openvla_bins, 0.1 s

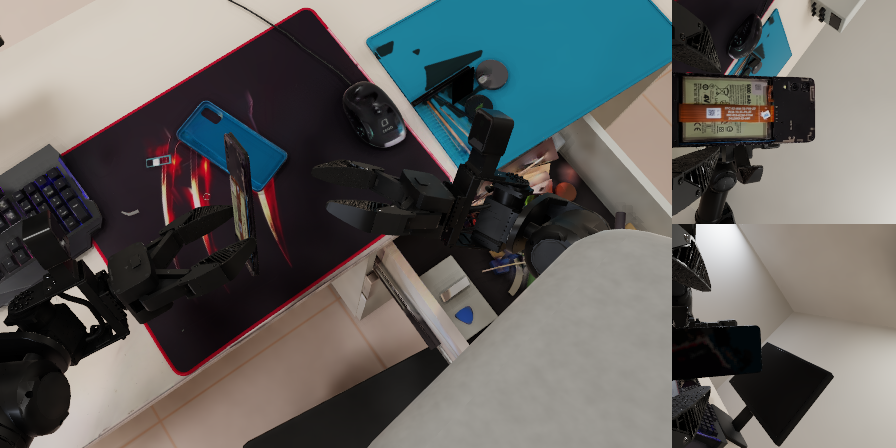R -26 -43 696, -95 -13 -30, -21 -46 86, 92. L -111 1 724, 86 -49 15, 41 49 -77, 74. Camera 866, 0 -28 -96

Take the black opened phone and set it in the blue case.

126 128 128 128 128 128 255 134 123 123 130 146 117 91
